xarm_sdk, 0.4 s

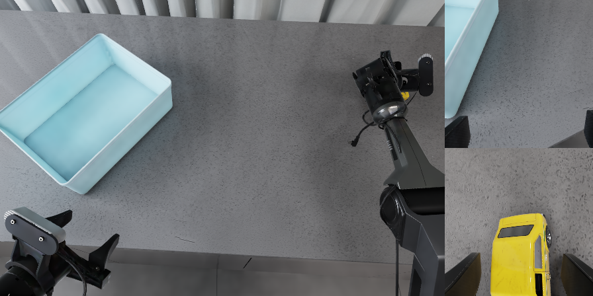R 578 -385 31, 38 -57 -73, -90 -5 -43, 62. L 207 243 152, 71 -32 -63, -41 -91 0, 88. Camera 112 22 686, 42 1 -91, 2 -100 0
right.set_servo_cartesian([578.0, -385.4, 31.1, -149.7, -31.9, -104.1])
right.set_gripper_position(536)
left.set_servo_cartesian([206.9, 243.5, 152.0, 179.6, -51.1, -24.1])
left.set_gripper_position(754)

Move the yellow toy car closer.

right.set_servo_cartesian([585.0, -387.1, 26.9, -148.9, -31.2, -103.4])
right.set_gripper_position(428)
left.set_servo_cartesian([206.8, 243.4, 151.9, 179.7, -51.1, -24.2])
left.set_gripper_position(758)
